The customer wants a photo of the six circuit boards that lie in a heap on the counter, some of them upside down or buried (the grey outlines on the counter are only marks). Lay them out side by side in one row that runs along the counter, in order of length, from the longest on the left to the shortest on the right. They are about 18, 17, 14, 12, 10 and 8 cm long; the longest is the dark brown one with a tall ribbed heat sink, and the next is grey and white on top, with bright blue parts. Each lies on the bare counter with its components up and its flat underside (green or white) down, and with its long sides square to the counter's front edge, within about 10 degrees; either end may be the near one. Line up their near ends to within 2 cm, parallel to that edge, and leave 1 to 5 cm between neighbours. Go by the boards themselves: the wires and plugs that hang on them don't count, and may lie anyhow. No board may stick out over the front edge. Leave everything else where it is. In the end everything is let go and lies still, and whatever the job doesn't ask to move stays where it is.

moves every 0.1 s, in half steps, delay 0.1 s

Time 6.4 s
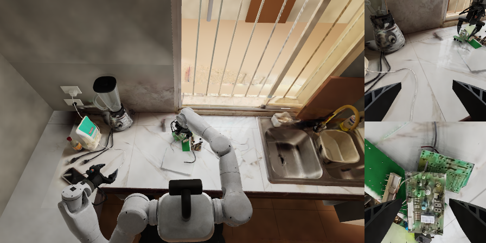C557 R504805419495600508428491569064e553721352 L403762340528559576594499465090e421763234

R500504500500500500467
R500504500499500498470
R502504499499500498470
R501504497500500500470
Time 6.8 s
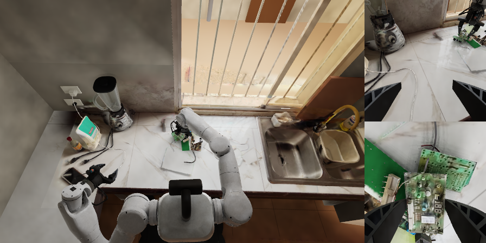C557 R504805420495600508428491569054e552721352 L403762340528559576594499465090e421763234

R501504497
R501504497
R501504497
R501504497
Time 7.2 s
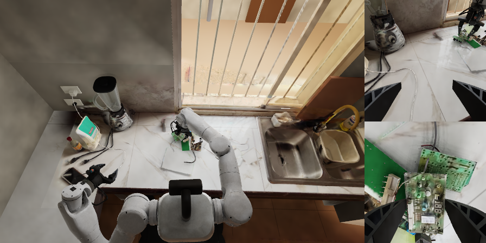C557 R504805420495600508428491569054e552721352 L403762340528559576594499465090e421763234

R501490497
R501474497
R500444500
R499420503
R508412482500494500490
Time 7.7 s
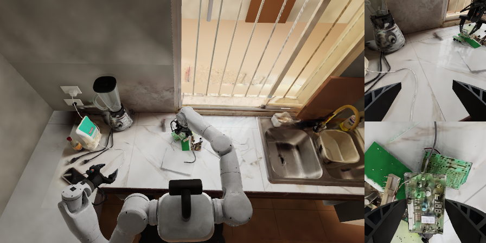C557 R505799419496600507428492569054e555717352 L403762340528559576594499465090e421763234

R518416463500490500490
R539444426497480499490
R553468398495472498490e606434476
R564486385492468498490e605440467
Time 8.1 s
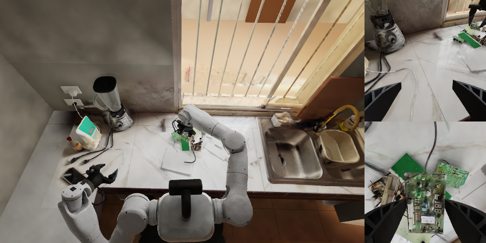C557 R510786408496600505421494561054e568707351 L403762340528559576594499465090e421763234

R570488386493468495490
R566494384494468497490
R564494385494468497490
R564500385494468497490
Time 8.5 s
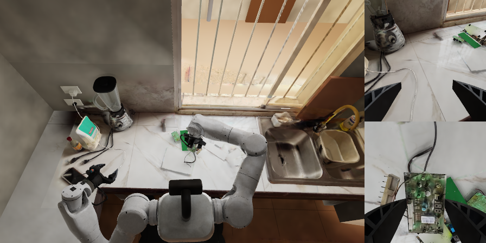C557 R524785381498600498408499539054e589698342 L403762340528559576594499465090e421763234

R563502386494468497490e573476446
R564508385494468497490e567478443
R565510386494470497490
R560522389495470498490
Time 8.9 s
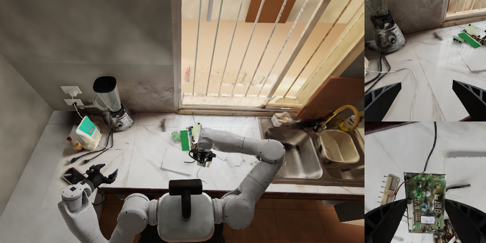C557 R537787357502600493401503517054e603696332 L403762340528559576594499465090e421763234

R556528394495470498490
R539554426495480498490
R523576458497490499490e507522501
R510578481e492520518
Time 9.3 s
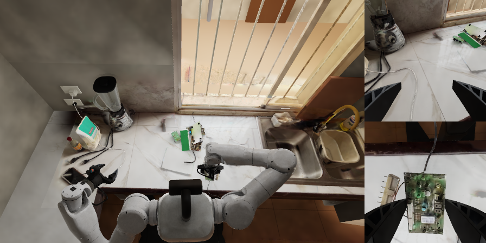C557 R545797343504600491400504502054e611700326 L403762340528559576594499465090e421763234

R504568491
R501548502
R503534501
R500516504
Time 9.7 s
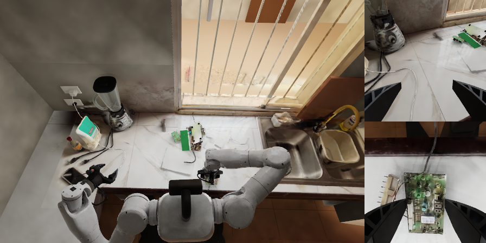C557 R546808341504599490400504501054e610704329 L403762340528559576594499465090e421763234

R499506503
R498500505
R500498504
R500498504
R500498504
R500498504
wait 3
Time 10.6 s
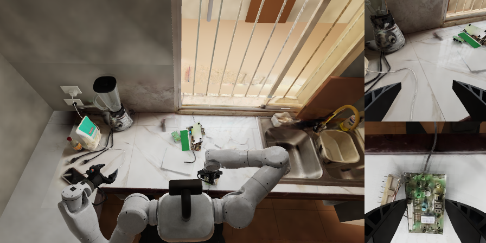C557 R546809341505599490400505501054e609705329 L403762340528559576594499465090e421763234

hold
R500500500500500500514 L509502509501506506472
R500498500500500500513 L518504515500512512472
R500478500500500500511 L534506529500524521484e463466495
R500458500 L545508541500532530500e447452499
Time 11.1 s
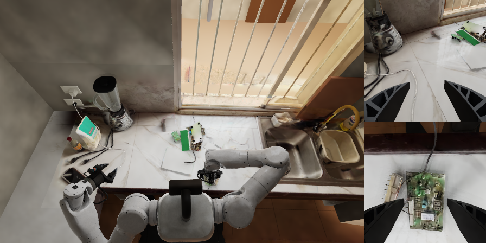C557 R547808342505599490400505501066e610703328 L406762344529560574590508458063e417761235

R496436502 L564518549496542539500
R496424502 L575518557497548545500
R496434505 L579516564498552547500
R497452504 L579516564498552547500e407424576
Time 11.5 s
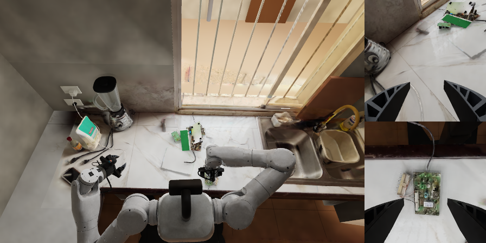C557 R546794342505599490400505501066e612699325 L419766355532570564567531433063e403750243

R498476501 L580516566499552548500e408410594
R497492499 L580520563497552549500
Re493484499 L580520566497552548500
Re493482499 L577518569498552547500
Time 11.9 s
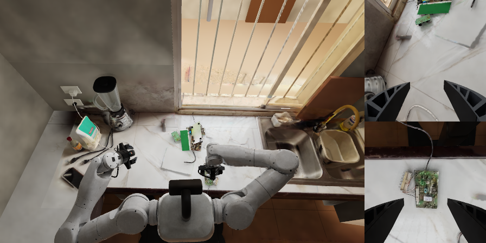C557 R546791342504599491400504501066e612698323 L433769367528579554532545417063e389734260

L580520570498550547500
R501500497 L580522570497548548500
L580528570496548546500
L582532571495548544500
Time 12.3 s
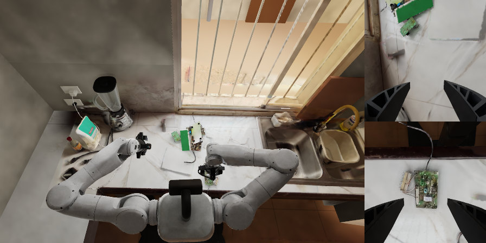C557 R546791342505599491400505501066e611696323 L451772384517588545482547414063e390702295

L585534572494548542500
Re493484499 L589534574494546542500
Re493484499 L588538577494544540500
L592538580493544538500
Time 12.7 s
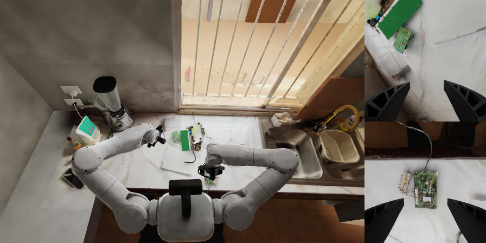C557 R546791342504599491400504501066e611695323 L465777397506592538448536422063e408688321

L592538580493542538500
L594536580496542539500
L581542568495536532500
L568546556496530525500
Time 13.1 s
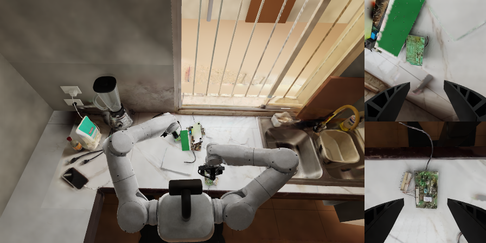C557 R546791342505599491400505501066e611694323 L484785415491593535418513444063e437690340

L537552530499516514500
L516556509498504505500
L502536499
L500514500
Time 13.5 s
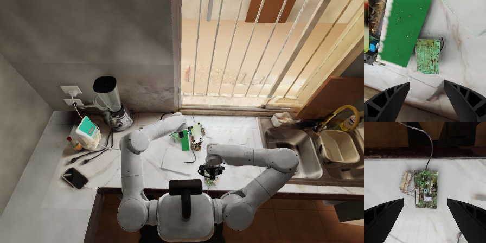C557 R546791342505599491400505501066e611694323 L489794419487593534414507449063e448696345

hold
hold
L500522500495500496500
L500544500490498490500
L498560501492498493500
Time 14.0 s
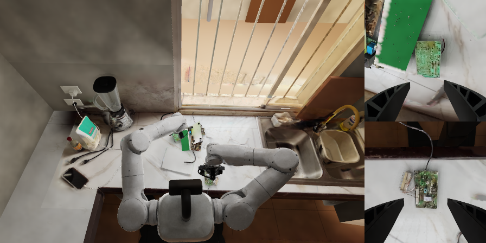C557 R546791342505599491400505501066e611694323 L489796420489594532414508449063e448698346

L497566504
L501556502e526522506
L502544499e530512504
L499520503501500502460
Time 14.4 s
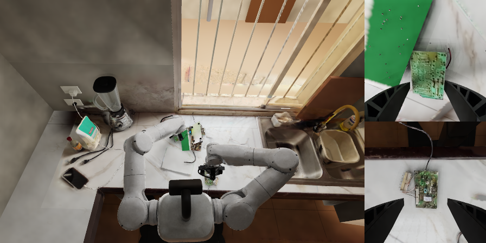C557 R546791342505599491400505501066e611694323 L489807420491595530415509448063e450704347

L501508502500500500460
L500504500500500500468
L499502498500500500471
L501502497498500501471
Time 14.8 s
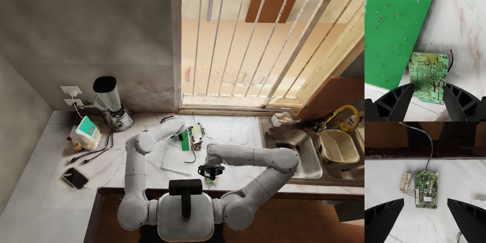C557 R546791342505599491400505501066e611694323 L489808421491595530415509448047e452705347

L501502497498500501471
hold
hold
hold
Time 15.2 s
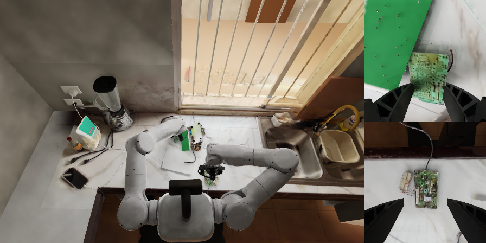C557 R546791342505599491400505501066e611694323 L489808421491595530415508448047e452705347

L489494497
L479488495
L483454498
L495422503
R493496504494506506505 L507402501502496492490
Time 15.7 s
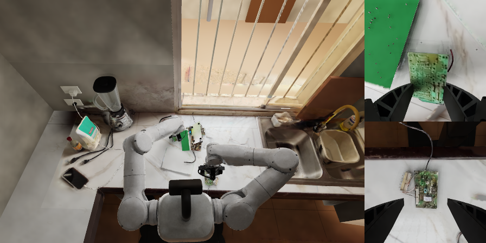C557 R546791342505599491400505501066e611694323 L486802419490595528415507448047e449700346

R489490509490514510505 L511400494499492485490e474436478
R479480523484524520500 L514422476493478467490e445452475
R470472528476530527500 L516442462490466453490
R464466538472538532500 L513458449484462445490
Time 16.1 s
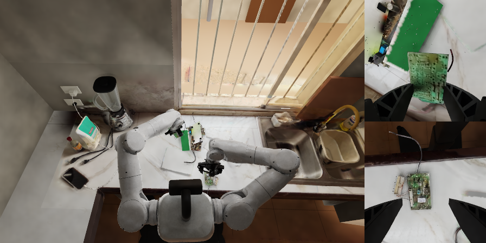C557 R542788343493598480401495513071e612695322 L490789414504597524423518438037e442692342

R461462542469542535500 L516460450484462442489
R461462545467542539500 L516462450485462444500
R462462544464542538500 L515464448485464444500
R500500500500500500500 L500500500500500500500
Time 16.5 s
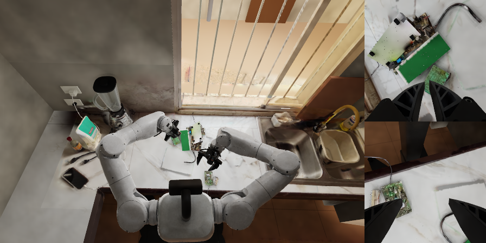C557 R532779351456581462415476547071e614698322 L495781402541589519459536416017e423693336

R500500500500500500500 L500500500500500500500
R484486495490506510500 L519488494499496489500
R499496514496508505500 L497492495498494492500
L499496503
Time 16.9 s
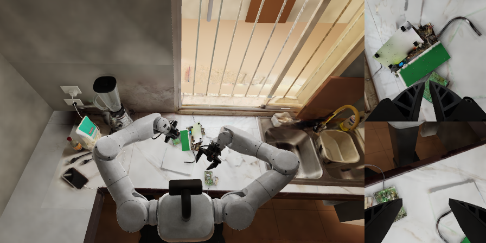C557 R532779351456581462415476547071e614699322 L495782402540590518459536416017e419694334

L501496502
L501496502
L494498510503506510540
L487502518504512523540
L478506535509522541533
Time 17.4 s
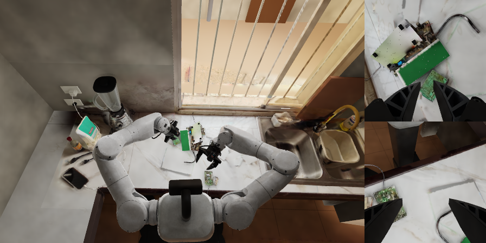C557 R532779351455581462415476547071e614699322 L494782403536591517455534418040e421693335

L474508544512530551513
L476512547518538554500
L476516547523544554500
L480526538521542546500
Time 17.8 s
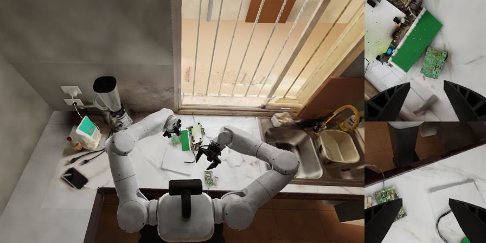C557 R532779351455581462415476547071e614699322 L488785411508597522427521434062e436690340

L486532533518536538500
L494542517512520521500
L501550502502508508500
L499534498
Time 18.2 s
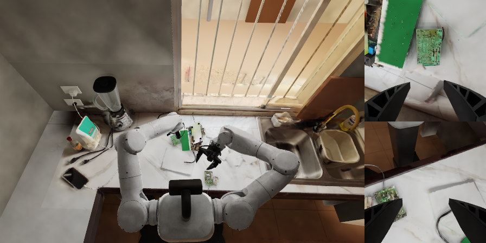C557 R532779351455581462415476547071e614699322 L486793416493594532412509453062e445690343

L499514498
L501500502
hold
L508516489495502498500
L516532475488504495500
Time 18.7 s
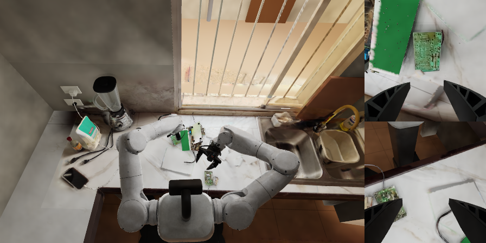C557 R532779351455581462415476547071e614699322 L486795416492595531412509453062e446693344

L513550482491502496500
L508558498
L502554504
L501544502
